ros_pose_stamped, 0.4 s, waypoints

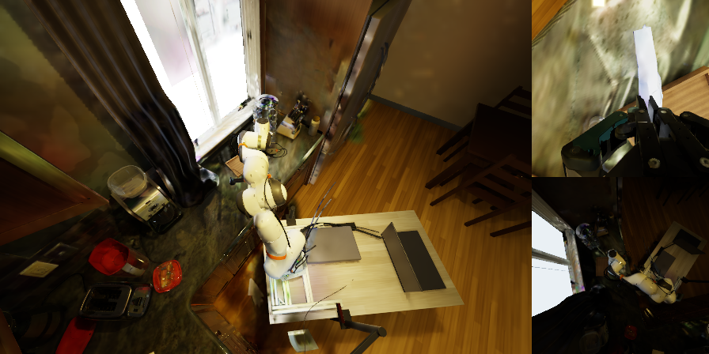R 658 69 189, 1 3 -100, -12 99 3, 9. Camera -197 116 1267, 54 -5 -84, -9 -100 0
pose: {position: {x: 0.6580, y: 0.0691, z: 0.1888}, orientation: {x: -0.059, y: 0.998, z: 0.013, w: 0.007}}
gripper: {position: 0.0088}

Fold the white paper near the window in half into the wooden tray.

pose: {position: {x: 0.6577, y: 0.0638, z: 0.1980}, orientation: {x: -0.047, y: 0.999, z: 0.003, w: 0.001}}
gripper: {position: 0.0000}
